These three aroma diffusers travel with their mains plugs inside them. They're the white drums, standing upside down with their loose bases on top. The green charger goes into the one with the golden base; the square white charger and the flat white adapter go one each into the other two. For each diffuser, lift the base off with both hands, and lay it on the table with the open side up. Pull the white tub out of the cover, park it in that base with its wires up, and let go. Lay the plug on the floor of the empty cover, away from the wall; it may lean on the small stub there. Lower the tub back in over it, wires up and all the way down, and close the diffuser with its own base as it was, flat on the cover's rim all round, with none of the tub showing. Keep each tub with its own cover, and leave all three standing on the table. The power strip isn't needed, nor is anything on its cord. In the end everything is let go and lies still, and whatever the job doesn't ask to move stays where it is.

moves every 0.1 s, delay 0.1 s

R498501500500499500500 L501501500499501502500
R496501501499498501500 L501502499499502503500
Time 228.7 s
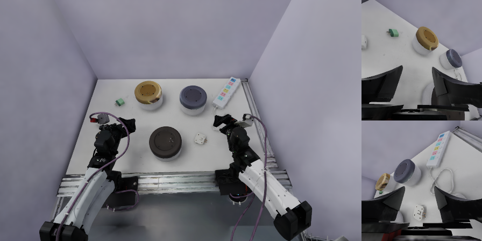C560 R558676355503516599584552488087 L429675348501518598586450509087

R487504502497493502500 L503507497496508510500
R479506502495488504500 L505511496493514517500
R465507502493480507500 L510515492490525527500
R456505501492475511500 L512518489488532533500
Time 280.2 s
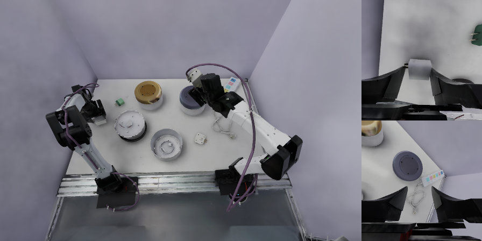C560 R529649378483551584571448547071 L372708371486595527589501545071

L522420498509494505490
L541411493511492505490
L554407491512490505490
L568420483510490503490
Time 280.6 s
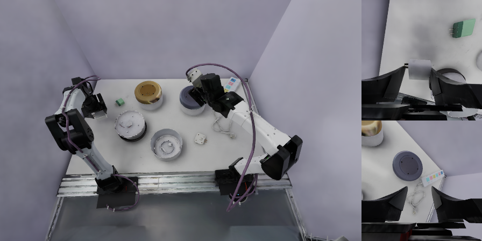C560 R529649378483551584571448547071 L381692371483594531588501547071

L577435476507489500490
L581454469503490498490
L582468464500491497490
L581481458497492498490
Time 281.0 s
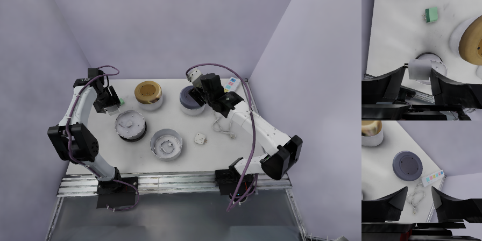C560 R529649378483551584571448547071 L408675368482592536587498549071

L580490454496493498490
L577497450495494500490
L574500449496495501490
L571503448498496502490
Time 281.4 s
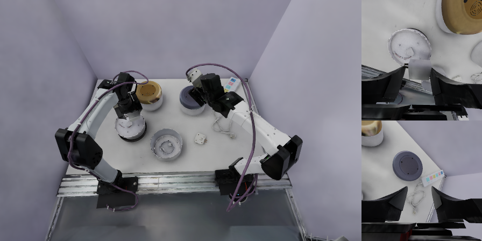C560 R529649378483551584571448547071 L438675356486594530589498546071

L568505447499496502490
L565508448501496502490
L562510451502496502490
L551512459503495503490
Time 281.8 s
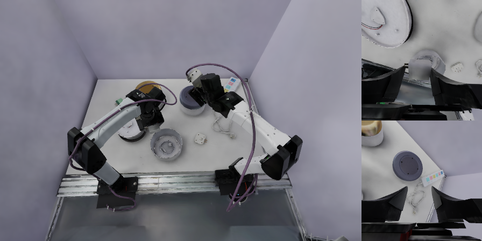C560 R529649378483551584571448547071 L466678340489595528591499540071

L541514467503495503490
L522509481503494503490
L509502492504493502490
L498497502504493502490
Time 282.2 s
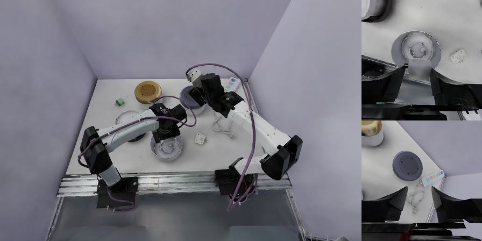C560 R529649378483551584571448547071 L483684328489596527592500538071

L494494505505495502490
L492494506504497503490
L492494505504498503490
L492494505503498503490
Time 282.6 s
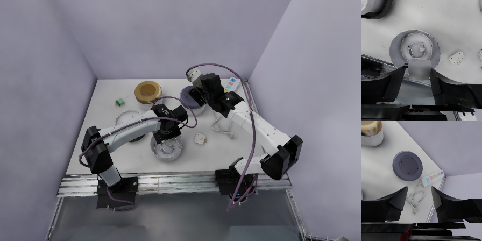C560 R529649378483551584571448547071 L483684328488595528591499542071

L492494504503498503490
L493494503502499502490
L495494503
L497494502
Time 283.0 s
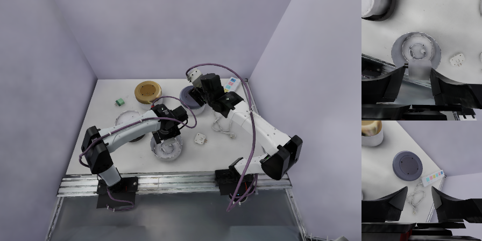C560 R529649378483551584571448547071 L482684328485594529590501543071

L499495502
L500497500
L500498500
L500498500
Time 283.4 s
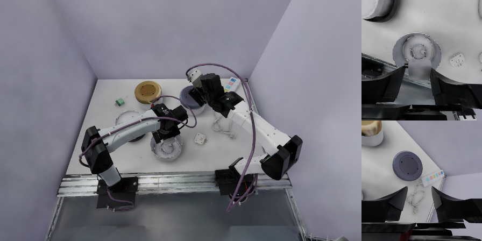C560 R529649378483551584571448547071 L481683329484594530590501543071

L500498500
L500498500
L500498500
L500498500
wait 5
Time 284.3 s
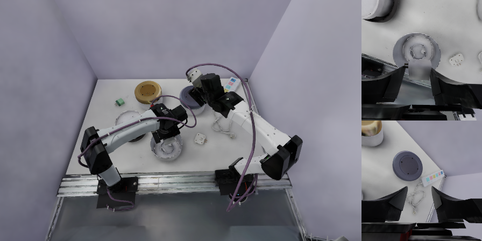C560 R529649378483551584571448547071 L481682329485594530590500543071

hold
L500505499
L499508499
L496519497
L493530496
L494540497
L499545500
L504546502
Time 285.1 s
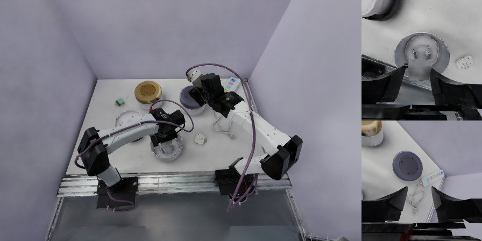C560 R529649378483551584571448547071 L478690326482594528590504543071

L507546504502500497490
L508540505502500497490
L508536505
L507529504
